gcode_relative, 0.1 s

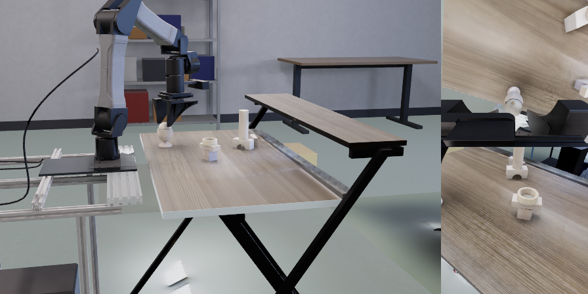R 176 180 82, 0 -1 -100, 37 -93 1, 64. Camera 21 -1400 382, 20 95 -24, 98 -21 0

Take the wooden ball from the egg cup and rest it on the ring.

G91 G1 X0.1 Y0.1 Z-0.8 A0.0 B0.0 C0.0 S64.3
